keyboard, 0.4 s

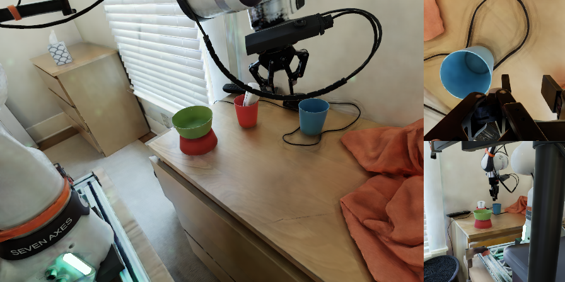R 136 300 552, 17 99 -4, -98 17 11, 39. Camera 442, -10 61 79, 99 16 0

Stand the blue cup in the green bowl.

> d17 w1 i1 x1
